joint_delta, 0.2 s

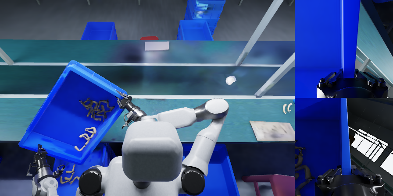R joints -137 -62 105 127 74 -18 55, 478 171 399, 75 66 0, 53 -60 60, 16. L joints 130 -75 -88 -125 83 1 2, 218 654 197, 81 57 -16, -54 60 -59, 16. Camera -95 -22 1165, 57 0 -82, 1 -100 0

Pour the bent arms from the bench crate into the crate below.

R502485501501478503515484 L500491509509494530471484
